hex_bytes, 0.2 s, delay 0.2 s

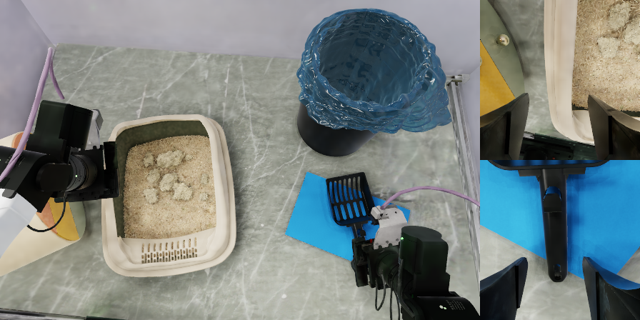R 279 741 36, -8 87 48, 98 -1 18, 59. L -282 621 167, -12 94 32, 99 9 12, 60. Camera 770, 0 94 34, 100 0 0

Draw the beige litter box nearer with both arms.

8B972F7E77EE7DC8224C88008008008008008004C8
